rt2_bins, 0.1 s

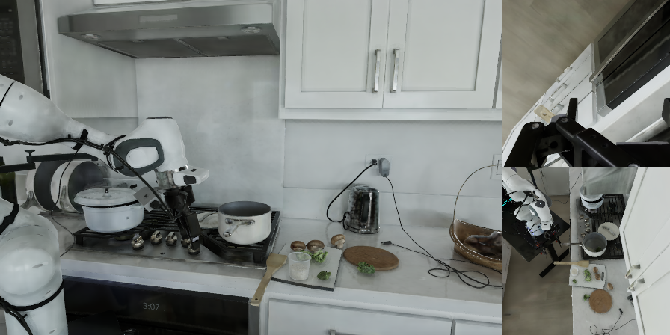R 358 -23 151, 19 -5 -98, 6 100 -3, 82. Camera 37 -803 498, 55 82 -16, 83 -55 1

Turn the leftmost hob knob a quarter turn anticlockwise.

0 125 151 126 128 131 140 35
